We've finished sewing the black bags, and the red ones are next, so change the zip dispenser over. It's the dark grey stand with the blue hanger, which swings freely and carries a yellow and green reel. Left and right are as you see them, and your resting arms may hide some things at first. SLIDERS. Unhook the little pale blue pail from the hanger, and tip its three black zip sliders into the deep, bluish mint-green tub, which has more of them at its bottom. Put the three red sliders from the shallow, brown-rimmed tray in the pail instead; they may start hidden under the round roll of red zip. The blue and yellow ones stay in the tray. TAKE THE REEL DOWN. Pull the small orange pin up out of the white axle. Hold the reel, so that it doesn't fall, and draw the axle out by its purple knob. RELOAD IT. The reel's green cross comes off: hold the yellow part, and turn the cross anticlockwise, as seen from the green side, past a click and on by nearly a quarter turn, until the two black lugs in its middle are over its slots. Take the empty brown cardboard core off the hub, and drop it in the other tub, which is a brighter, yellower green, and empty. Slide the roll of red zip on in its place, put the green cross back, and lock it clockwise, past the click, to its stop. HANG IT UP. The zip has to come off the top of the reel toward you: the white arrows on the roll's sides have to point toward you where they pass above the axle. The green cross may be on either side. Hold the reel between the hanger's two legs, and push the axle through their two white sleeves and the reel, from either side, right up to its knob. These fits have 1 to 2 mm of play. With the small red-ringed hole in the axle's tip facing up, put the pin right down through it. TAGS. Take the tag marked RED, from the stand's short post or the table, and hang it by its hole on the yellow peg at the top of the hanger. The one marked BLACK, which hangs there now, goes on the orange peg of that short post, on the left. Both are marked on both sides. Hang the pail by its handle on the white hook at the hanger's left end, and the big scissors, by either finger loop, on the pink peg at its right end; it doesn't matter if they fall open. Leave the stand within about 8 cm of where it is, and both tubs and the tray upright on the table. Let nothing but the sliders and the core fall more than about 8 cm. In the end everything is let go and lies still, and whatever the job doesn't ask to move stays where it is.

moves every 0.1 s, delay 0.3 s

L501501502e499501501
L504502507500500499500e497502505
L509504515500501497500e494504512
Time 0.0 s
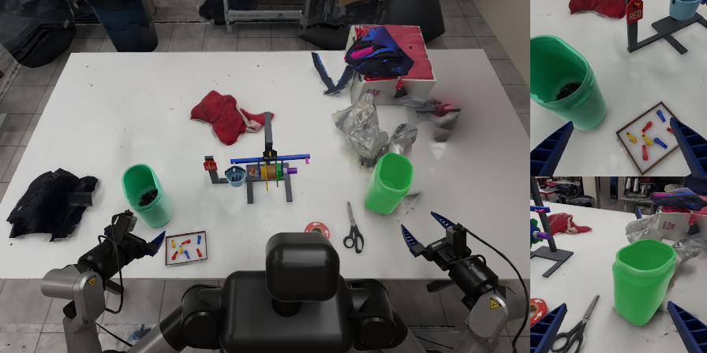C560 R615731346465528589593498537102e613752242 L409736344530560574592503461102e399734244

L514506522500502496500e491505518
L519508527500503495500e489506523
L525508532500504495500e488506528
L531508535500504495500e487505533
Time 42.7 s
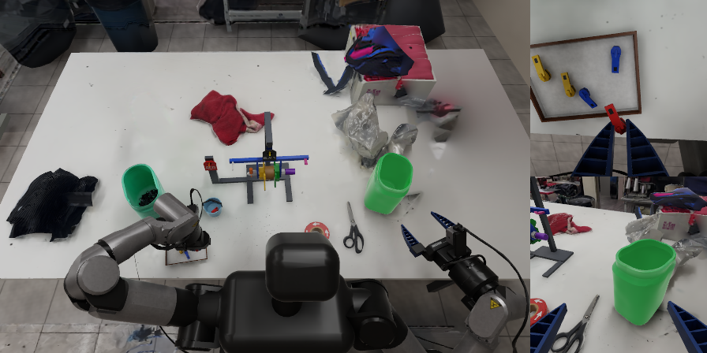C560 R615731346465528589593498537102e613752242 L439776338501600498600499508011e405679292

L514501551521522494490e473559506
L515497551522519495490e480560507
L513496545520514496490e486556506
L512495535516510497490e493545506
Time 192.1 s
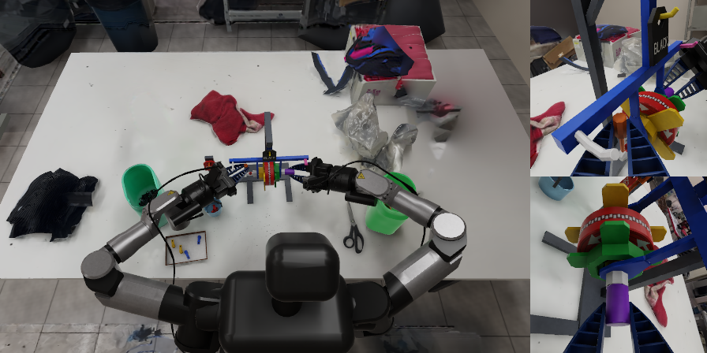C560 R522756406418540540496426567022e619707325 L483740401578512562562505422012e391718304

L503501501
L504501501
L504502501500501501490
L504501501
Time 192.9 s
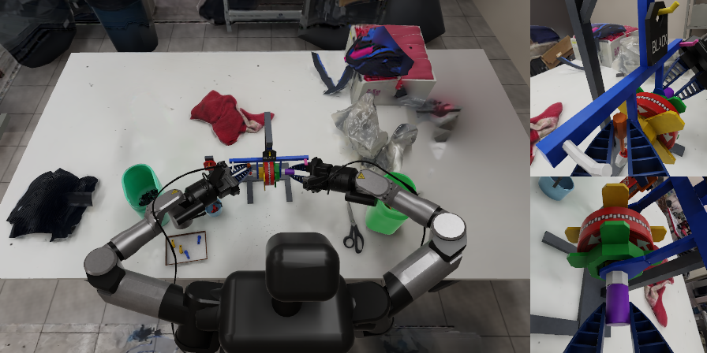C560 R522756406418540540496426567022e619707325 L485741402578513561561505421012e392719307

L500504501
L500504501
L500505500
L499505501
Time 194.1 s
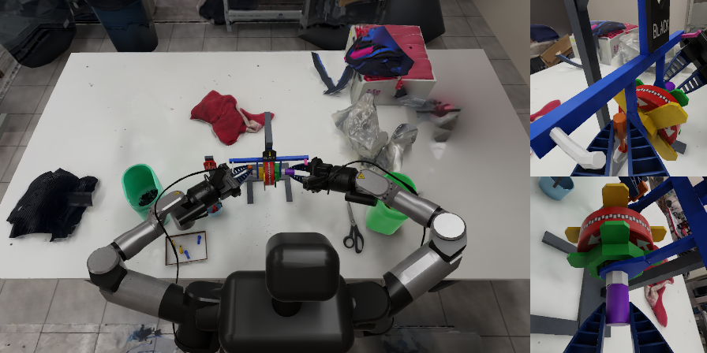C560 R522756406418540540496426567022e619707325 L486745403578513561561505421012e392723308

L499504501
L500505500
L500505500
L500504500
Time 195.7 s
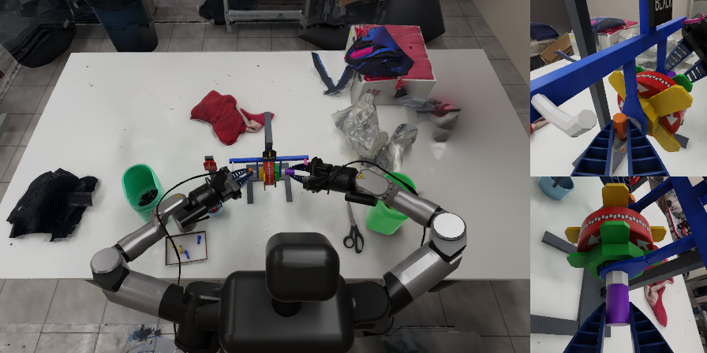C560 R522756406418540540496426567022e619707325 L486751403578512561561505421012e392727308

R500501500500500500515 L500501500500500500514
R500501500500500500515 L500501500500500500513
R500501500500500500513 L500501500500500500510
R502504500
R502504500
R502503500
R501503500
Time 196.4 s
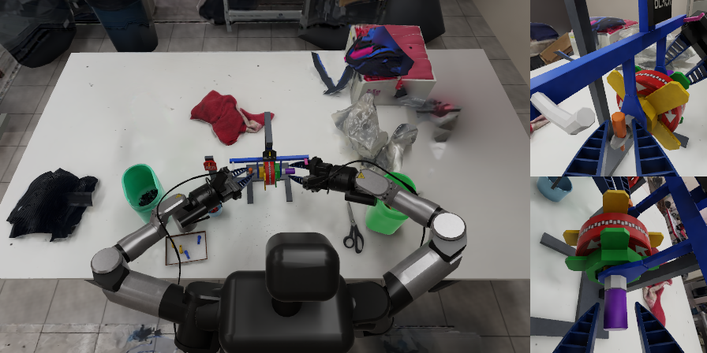C560 R522755406418540540497425567036e619707325 L486751403578512561561505421023e393727308

R506499497 L496498496
R510496495 L493497493
R511494495 L494497492
R509494494500500501515 L497496492500500500540
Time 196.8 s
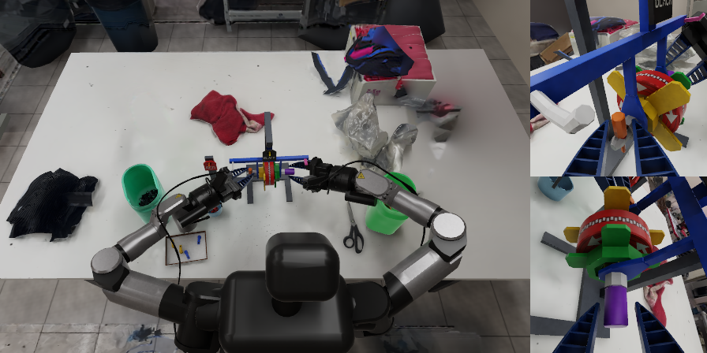C560 R522756406418540540496426567036e620707325 L486751403578512561561506421023e392727308

R508495493500500501515 L498495492500501499540
R507496494500500500509 L498495493499501500529
R506496494 L499495493499500500510
R506495495 L500495493
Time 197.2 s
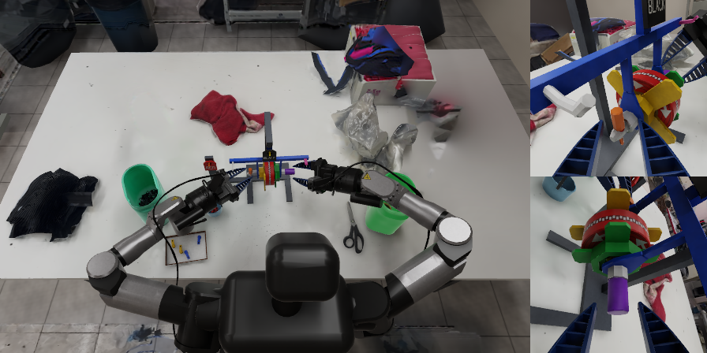C560 R526754404418540540497426567045e622707322 L484750400578512561561506421046e391726305

R506495495 L499496494
R505496496 L499497495
R504497496 L500497495
R504497496 L499497495
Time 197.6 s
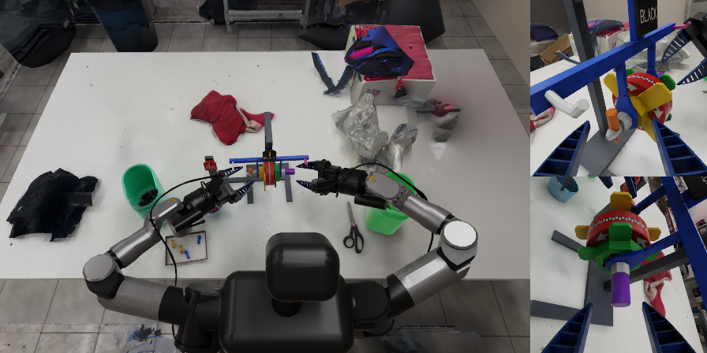C560 R529753402418540540497426567050e624706319 L483748398578512561561505421065e390724303

R504497496 L499497496
R503497497 L500498497
R502497497 L501498497
R502497497 L501497496
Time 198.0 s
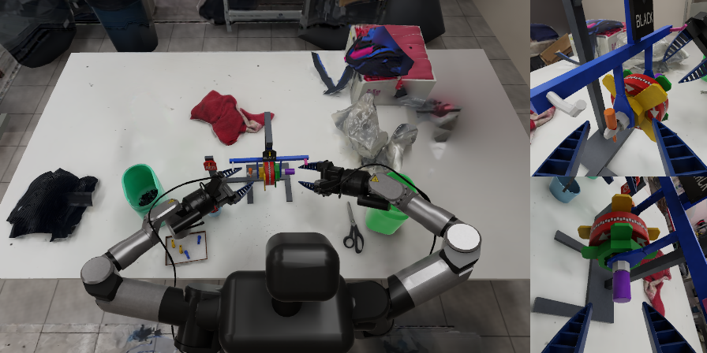C560 R531752400418540540497426567050e625705317 L483747396578512561561505421065e390723301

R503497497 L500497496
R503497497 L500498497
R502498497 L500498497
R502498496 L501497496
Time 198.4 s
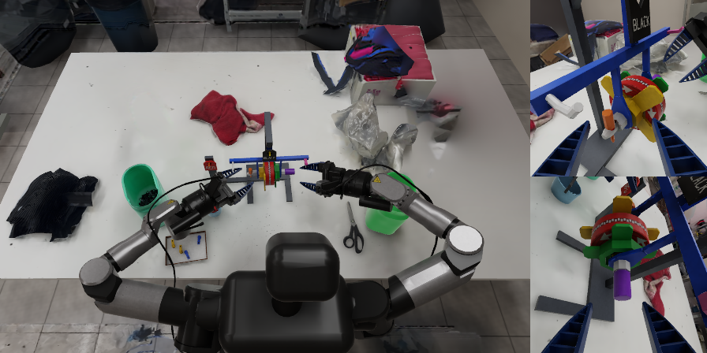C560 R532752399418540540497426567050e625705315 L483746395578512561561505421065e390722300

R502498496 L501497496
R502497497 L501498497
R502497497 L500498497
R502497497 L500498497
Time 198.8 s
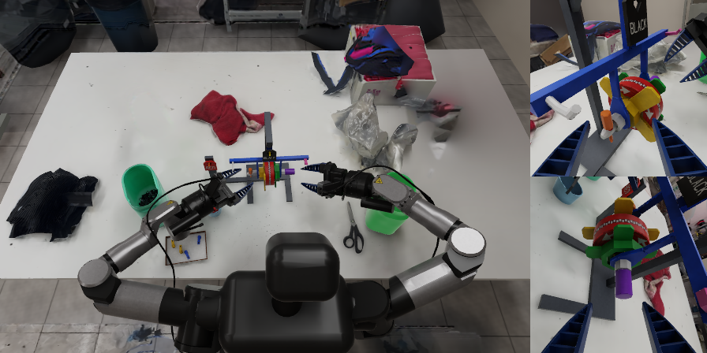C560 R533751398418540540497426567050e626704314 L483745394578512561561505421065e389721299

R501498498 L501498498
hold
hold
hold
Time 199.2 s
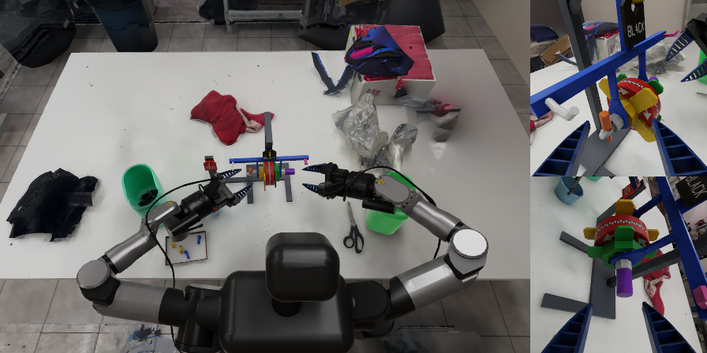C560 R534751397418540540497426567050e627704313 L483744393578512561561505421065e389721298

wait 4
Le500500500
L501498501498499499500e500499500
L502495502496498497500e501496501
L503492502494497496500e501493502
L503491503492497495500e501491502
L503490503491496495500e502489503
L503490502488495495500e502487502
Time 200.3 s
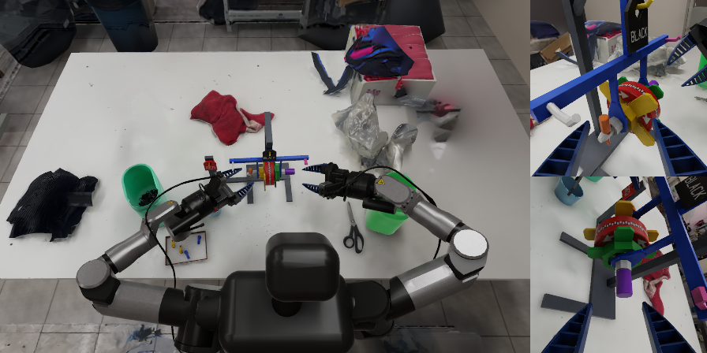C560 R534750397418540540497426567050e627704313 L483743393577513562563499422065e389719299

L504491500486495494500e502485501
L503492499486495494500e502486500
L503494497485494494500e502486499
L503495494483494494500e502485498
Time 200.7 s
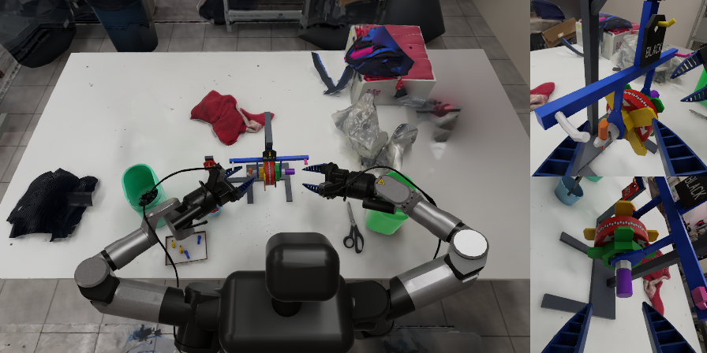C560 R534750397418540540497426567050e627704313 L484739395574517565567482428065e390715299

L503497490483495494500e502485496
L502499488482494494500e502486494
L501501485481494495500e502487493
L502502482482495495500e502487492
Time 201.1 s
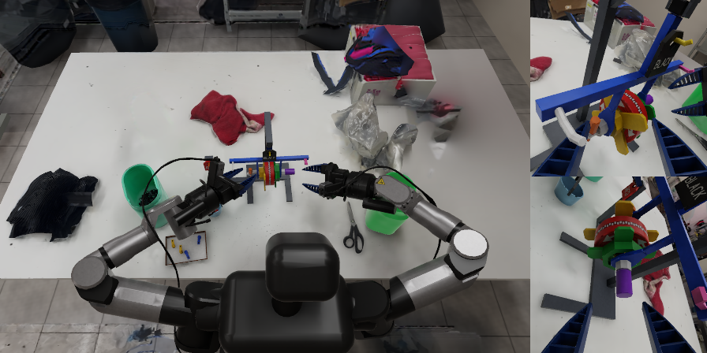C560 R534750397418540540497426567050e627704313 L485737393570525566570459442065e391708299

L502502480482496495500e501489492
L503503478482496496500e501490491
L503502478484496496500e501492491
L503502477486497496500e501493491
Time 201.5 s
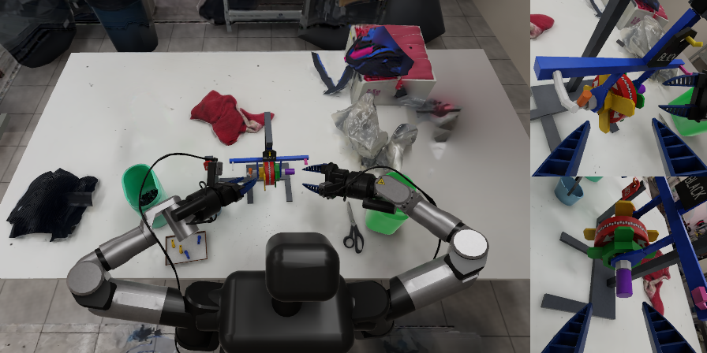C560 R534750397418540540497426567050e627704313 L486739386568538563570439462065e392703296

L503503478486498496500e500494491
L503502481488498497500e500496493
L503500484491499498500e500497494
L502500488494499498500e500498495
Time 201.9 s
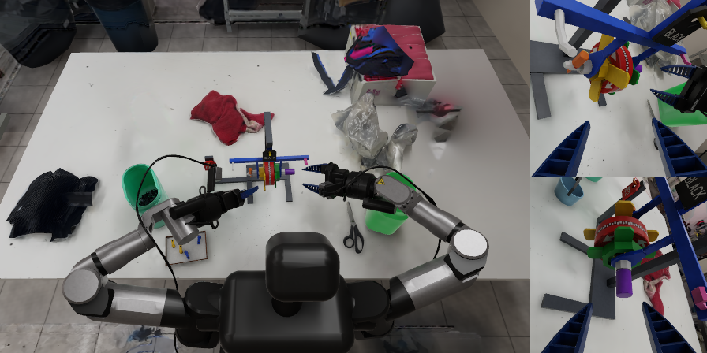C560 R534750397418540540497426567050e627704313 L487740377567547557566428482065e392700292

L501500493497499499500e500500497
L500500497e500501499
hold
hold
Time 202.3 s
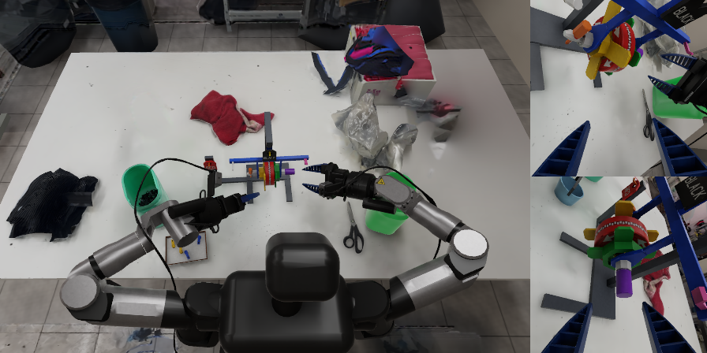C560 R534750397418540540497426567050e627704313 L488741371568552552564424492065e393698290

hold
hold
L501500502e500501504
L502499505500502502500e500503511
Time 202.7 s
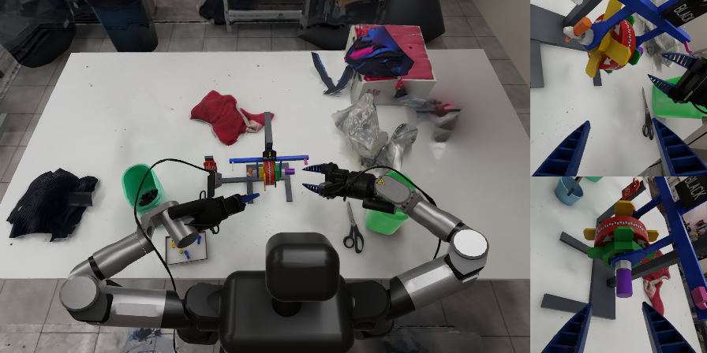C560 R534750397418540540497426567050e627704313 L488741370568552552564424493065e392699290

L505498510499503504500e502506521
L508496516499503505500e505507530
L511495520500503508500e509506537
L513495522500503511500e515502543
L516493524501503513500e523497547
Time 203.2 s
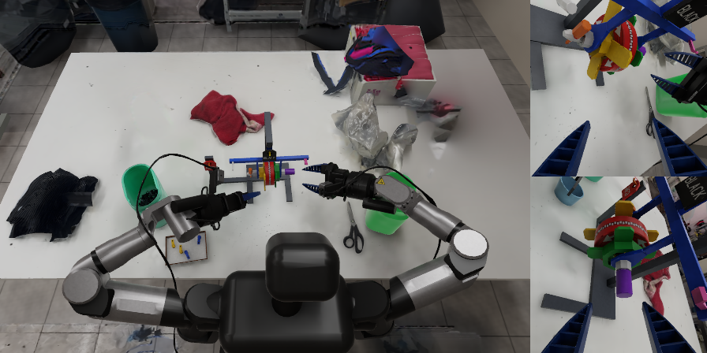C560 R534750397418540540497426567050e627704313 L489741373567556549567426492065e393700296

L518490525501502515500e531491548
L519487525502500518500e540485547
L519484524504499520500e547479542
L517480522505497522500e553474534
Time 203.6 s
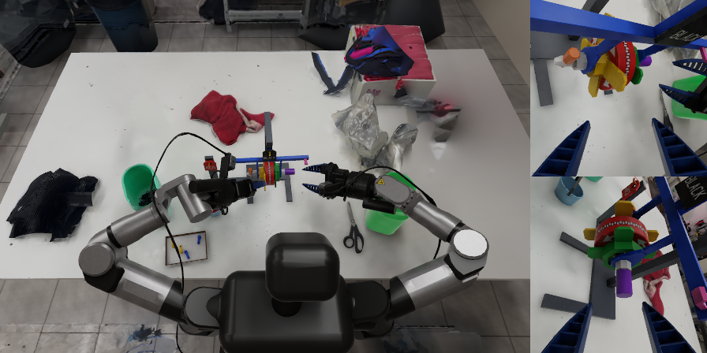C560 R534750397418540540497426567050e627704313 L494740382558567546579439490065e400700313

L514475518507494522500e556470526
L513470514508493521500e556470516
L511468510509492519500e554471508
L508468506510491517500e549474502
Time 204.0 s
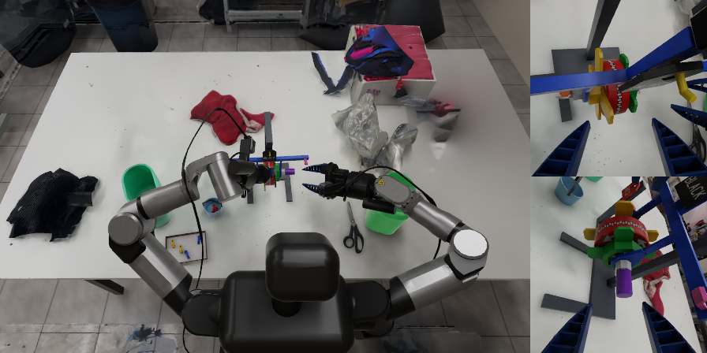C560 R534750397418540540497426567050e627704313 L499734391533579551594466492065e418692329

L506471502509492514500e541479498
L505477500507494510500e531485496
L503485500505496506500e519491497
L501493500502498502500e508496498
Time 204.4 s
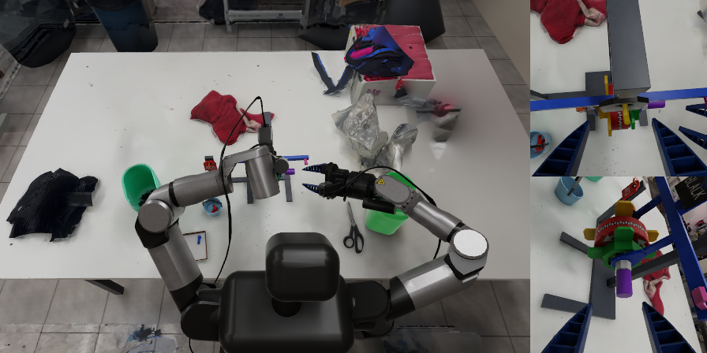C560 R534750397418540540497426567050e627704313 L502722395505578562600492502065e438682333

L500498500
hold
hold
hold
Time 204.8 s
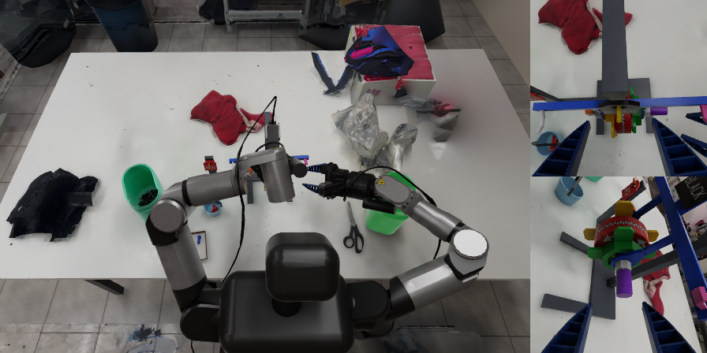C560 R534750397418540540497426567050e627704313 L503718395496575566600500506065e445678333

L500504505500500500494
L499508509500501501495
L499512511
L499512510e500518514
L499512510e499520516
L501514509499502500500
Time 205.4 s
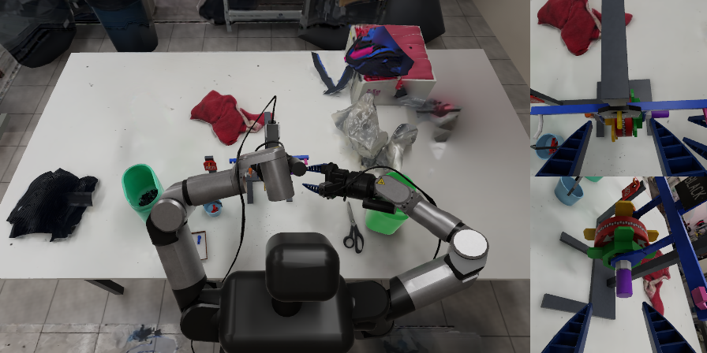C560 R534750397418540540497426567050e627704313 L503719397496575566600500505061e445680334

L501508506499502500469
L500503502500501500469
L500501500500500500481
L500501500500500500485
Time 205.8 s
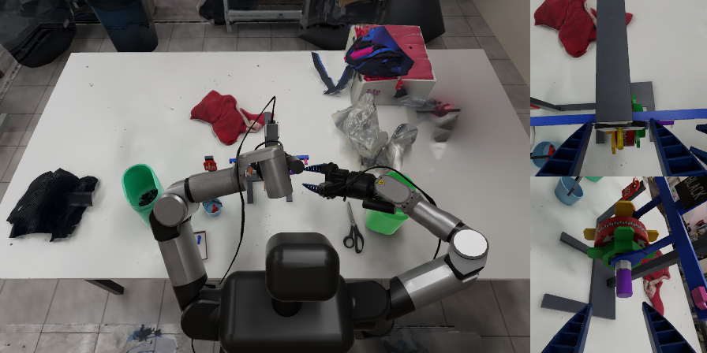C560 R534750397418540540497426567050e627704313 L502723401497575566600501504055e445685338

L500501500500500500485
L500501500500500500485
L501498499
L501495497
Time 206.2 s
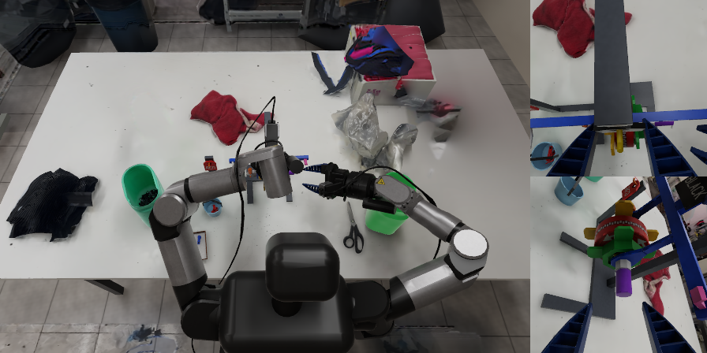C560 R534750397418540540497426567050e627704313 L502724401497575566600501504045e444685338

L501494493
L501493491e501502501
L501494491e500503502
L502497491
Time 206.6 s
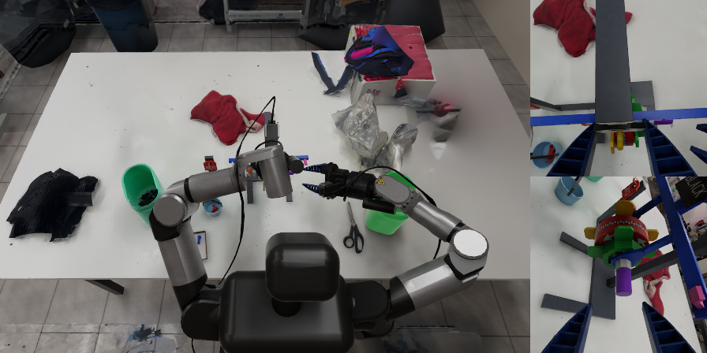C560 R534750397418540540497426567050e627704313 L502723400497575566600501504045e444685338

L501498492
L501498492
L500496493
L500497495
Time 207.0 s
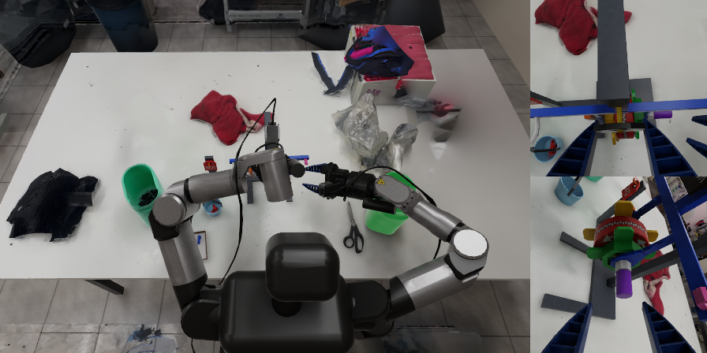C560 R534750397418540540497426567050e627704313 L502721397497575566600501504045e444685338

L500494492
L501491487
L502490488
L501492490
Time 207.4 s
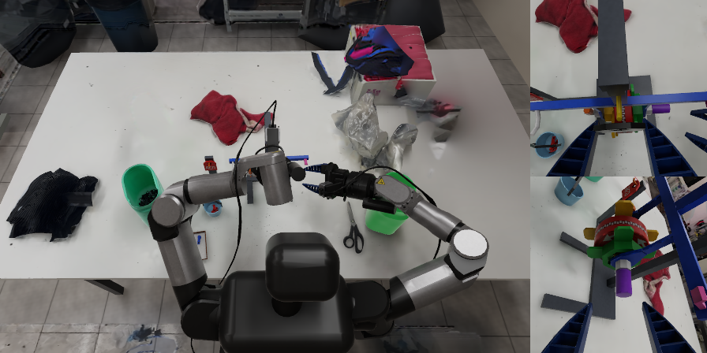C560 R534750397418540540497426567050e627704313 L502721394497575566600501504045e444684337

L500496495
L500497498
hold
hold
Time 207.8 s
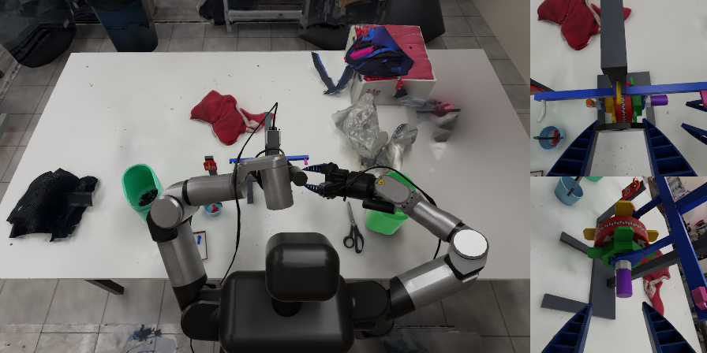C560 R534750397418540540497426567050e627704313 L503718390497575566600501504045e444683336

L491503501500498500490e494499498
L468514503498495500490e475499493
L442529503495491501490e456501486
L426540497492488500490e447504480
L431543490491488499490e450506478
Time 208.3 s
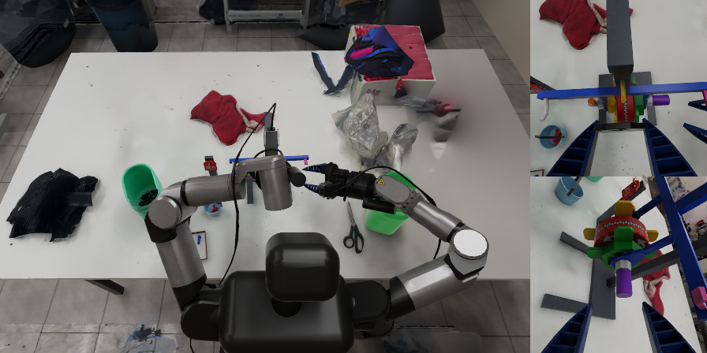C560 R534750397418540540497426567050e627704313 L500719390496576565600500506045e441683335

L453532490493492499490e467505483
L480515494496497500490e487503493
L496504498
hold
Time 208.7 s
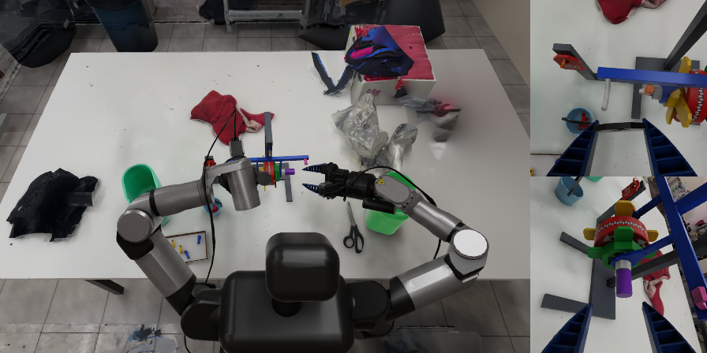C560 R534750397418540540497426567050e627704313 L475733388488582556598501520045e424684328

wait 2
L500500502499500499490
L500500505498500499490
L501500509497499499490
L501501511496499498490e504511512
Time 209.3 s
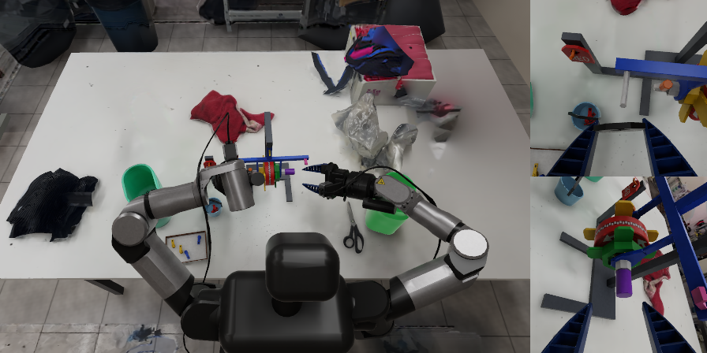C560 R534750397418540540497426567050e627704313 L472736387487583554598501521045e421684327

L500504511e503513512
L500505512
L500506510
L500507510
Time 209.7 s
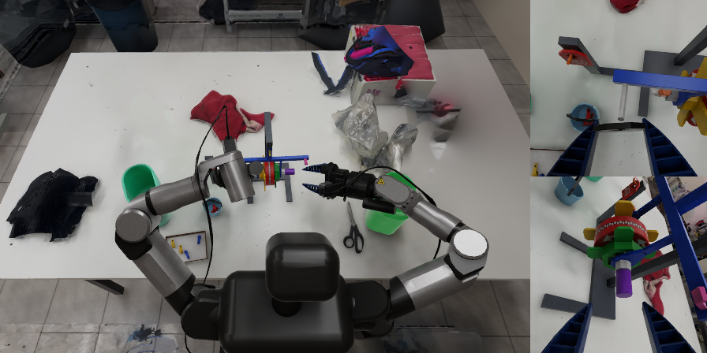C560 R534750397418540540497426567050e627704313 L472736390488585551598500522045e422686329

L499507507
L499505505
L500502503500500500515
L500501502500500500515
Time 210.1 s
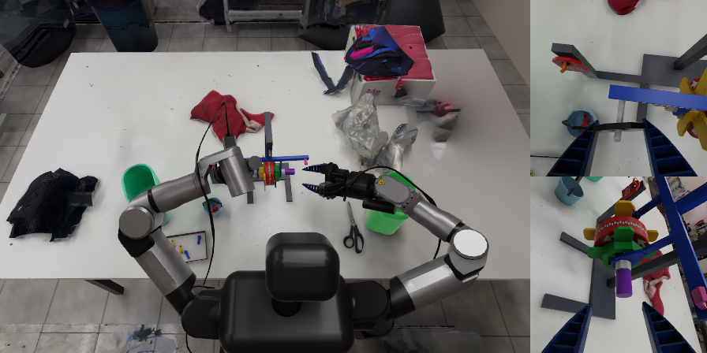C560 R534750397418540540497426567050e627704313 L472738394489586550598500522045e423689331

L500500501500500500512
hold
hold
hold
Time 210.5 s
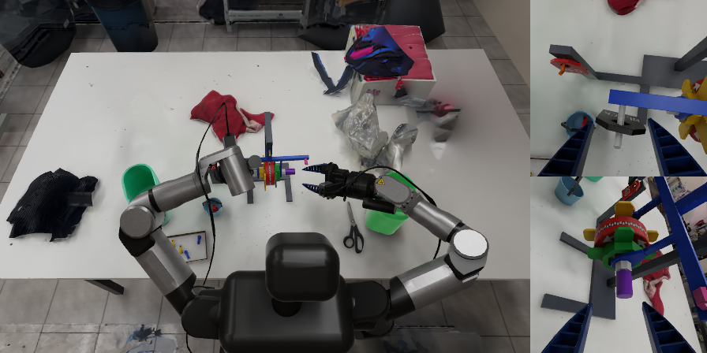C560 R534750397418540540497426567050e627704313 L472739395489586550598500522058e423689331

hold
L501491494
L502482488
L504475484
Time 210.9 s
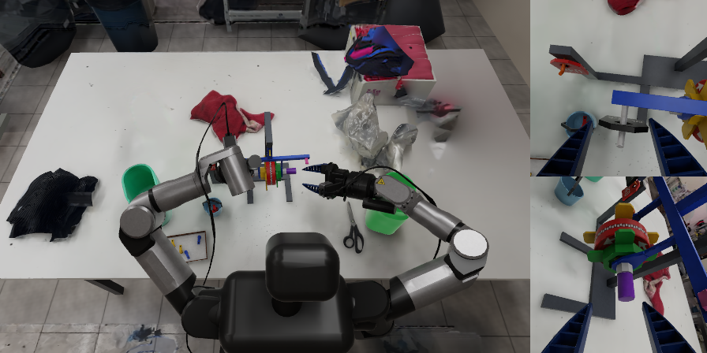C560 R534750397418540540497426567050e627704313 L472739395489586550597500522059e423689331

L503474482
L502484489e500498499
L501493496e500502501
hold
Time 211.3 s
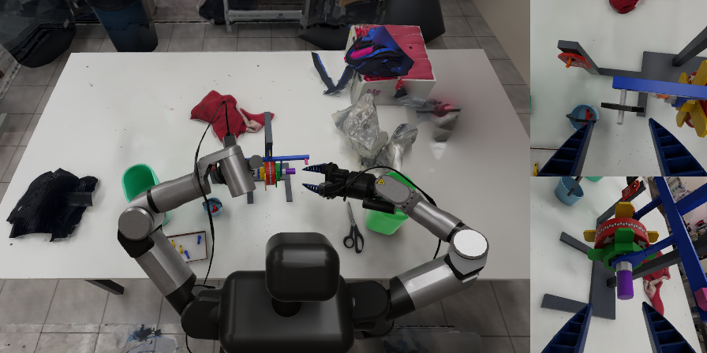C560 R534750397418540540497426567050e627704313 L472733390489586549598500522059e424687330

hold
hold
L499499502500501497500e495501498
L497495510500502489500e482505491
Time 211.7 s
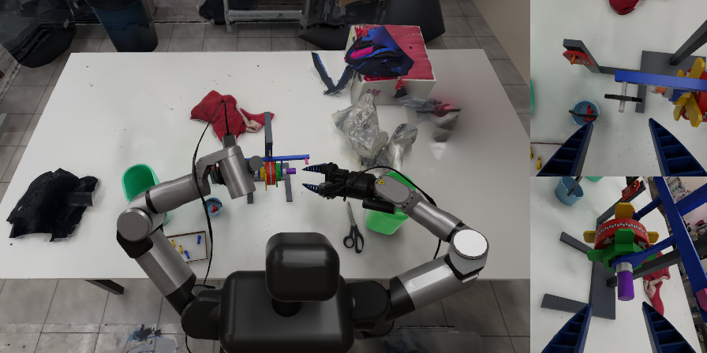C560 R534750397418540540497426567050e627704313 L473730388489586550597500522059e423686329

L491486520502503480500e468509482
L482474529506502474500e461512474
L473465531510500474500e461512470
L469464528511498479500e468511471
L475474518508498487500e480507480
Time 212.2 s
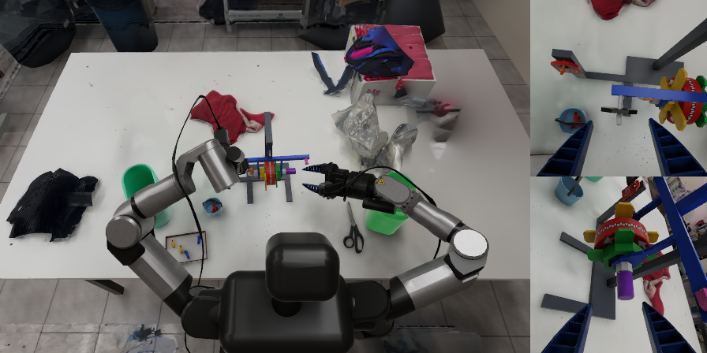C560 R534750397418540540497426567050e627704313 L471726394508585553597480517059e416689325

L488489507504499494500e491503491
L497497501
hold
hold
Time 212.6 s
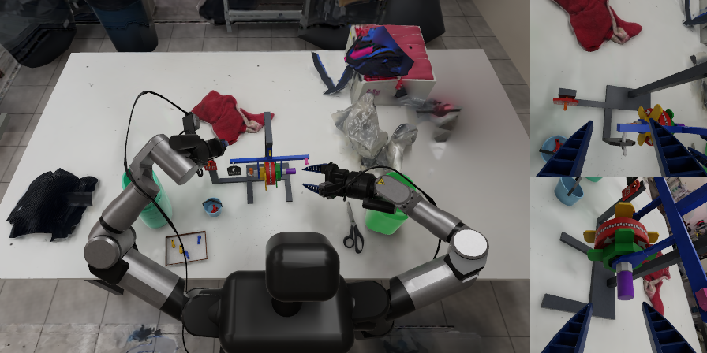C560 R534750397418540540497426567050e627704313 L461714403527573563588455513059e405692315

hold
L498505501500500502500e500501501
L491520505501499507500e498505502
L482538509502498514500e496510503
L477552509503498518500e494515503
